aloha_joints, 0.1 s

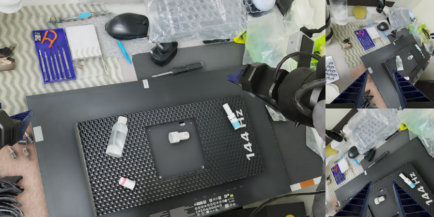R joints -22 -20 -4 -129 -25 109 -47, 399 -228 187, 51 8 -85, -34 -90 -28, 47. L joints 5 40 12 -130 71 71 83, 344 186 198, 50 -59 -64, -34 -81 48, 56. Camera 150 193 847, 27 -35 -90, -10 -94 33
[0.085, 0.700, 0.202, -2.271, 1.244, 1.238, 1.444, 0.54, -0.379, -0.351, -0.074, -2.257, -0.430, 1.901, -0.824, 0.46]

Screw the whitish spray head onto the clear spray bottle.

[-0.028, 0.701, 0.102, -2.217, 1.255, 1.291, 1.383, 0.53, -0.407, -0.434, -0.042, -2.190, -0.543, 1.911, -0.637, 0.45]
